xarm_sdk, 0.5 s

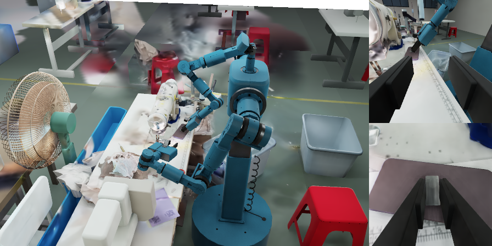R 371 -229 28, 67 -7 -74, -12 -99 -1, 16. L 389 99 151, -35 -92 -20, -94 35 1, 40. Camera 119 1552 1308, 11 -82 -56, -99 -14 0
right.set_servo_cartesian([371.4, -229.0, 28.0, -179.5, -42.5, -7.1])
right.set_gripper_position(183)
left.set_servo_cartesian([389.4, 99.0, 150.5, 176.3, -78.2, -106.9])
left.set_gripper_position(477)

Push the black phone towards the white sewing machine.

right.set_gripper_position(477)
left.set_servo_cartesian([389.4, 98.9, 150.6, 176.6, -78.2, -107.2])
left.set_gripper_position(465)
